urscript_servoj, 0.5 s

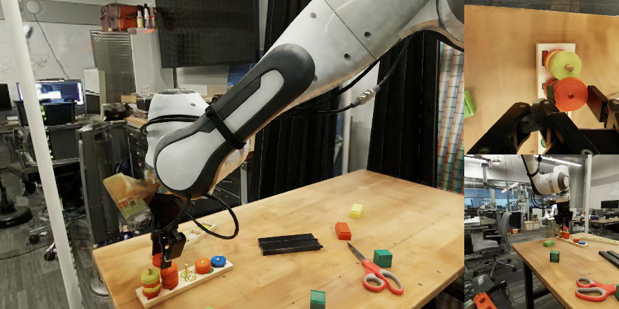R joints -1 19 17 -114 -10 143 120, 635 171 87, 19 6 -98, 97 -15 17, 35. Camera 123 459 447, 70 -67 -25, -70 -71 -2
servoj([-0.0184, 0.3330, 0.2927, -1.9815, -0.1682, 2.5008, 2.0906])
rq_move(143)

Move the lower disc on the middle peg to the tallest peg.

servoj([0.0085, 0.3113, 0.2885, -2.0357, -0.1827, 2.5834, 2.1434])
rq_move(255)
